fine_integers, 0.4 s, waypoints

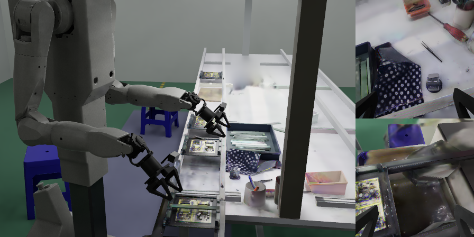R 592 -305 222, 77 -9 -64, 1 -99 15, 89. L 592 302 224, 78 12 -62, 1 -98 -18, 89. Base. Head 0 51. Camera 1064 -1391 921, -37 87 -34, 92 39 0
59230,-30540,22171,27242,1026,12713,8942,59208,30246,22413,-26837,1034,-12831,8912,0,0,0,0,8889

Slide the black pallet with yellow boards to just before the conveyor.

59245,-30539,22188,27240,1026,12717,8942,59226,30246,22434,-26835,1034,-12835,8980,1911,-436,-163,0,8889
